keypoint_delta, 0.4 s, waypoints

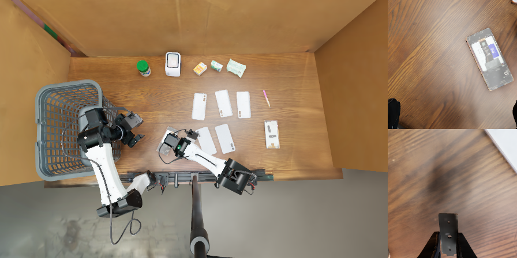R -45 958 31, 1 100 1, 91 0 -41, 14. L -273 766 116, 33 90 30, 64 2 -77, 95. Camera 1019, 0 99 15, 100 0 0

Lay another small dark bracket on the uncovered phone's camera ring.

R413493491496499500487501501 L500500500503500496497500503
